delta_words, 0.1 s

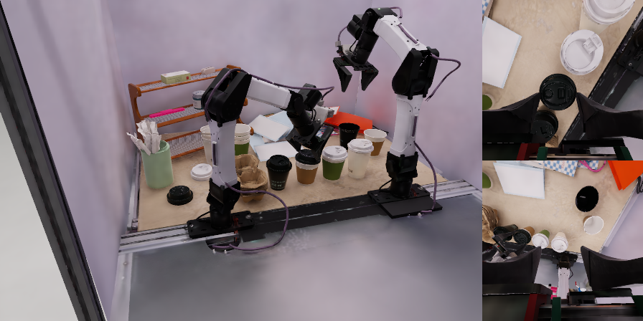R 408 368 1203, -19 94 29, 92 7 38, 85. L 230 546 1037, 47 79 40, 64 1 -76, 79. Camera 675, -1 49 87, 100 1 0

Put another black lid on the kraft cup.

R right 0 tipaway 0 open 1 L right 0 tipaway 0 close 5
